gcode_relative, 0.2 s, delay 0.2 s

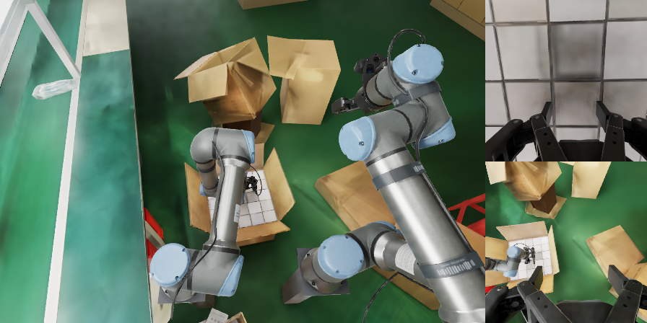R 375 -312 1162, 47 -1 -88, 0 -100 1, 88. L 502 32 348, 3 0 -100, -99 -15 -3, 63. Camera -176 49 1725, 56 -3 -83, -5 -100 0

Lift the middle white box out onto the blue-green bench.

T2 G91 G1 X0.6 Y0.2 Z-1.5 A0.0 B0.0 C0.0 S62.5
